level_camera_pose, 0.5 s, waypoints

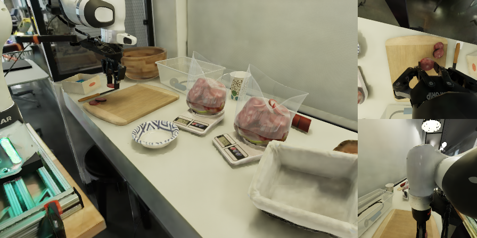R -282 311 909, -15 99 -3, -73 -9 67, 48. Camera 416, -2 47 88, 100 3 0
R430578477485599497427491567048

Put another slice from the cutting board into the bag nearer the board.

R455564443482598503424484563007
